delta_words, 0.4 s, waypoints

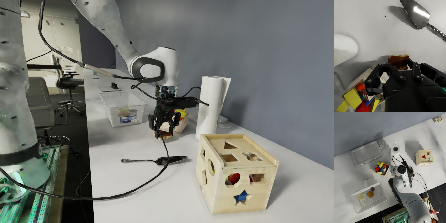R 1 317 643, -1 100 0, -87 -1 -49, 62. Camera 350, 1 31 95, 100 -5 0

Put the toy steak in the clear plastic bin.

R left 96 up 125 away 89 tipnear 4 cw 11 tipright 1 close 40
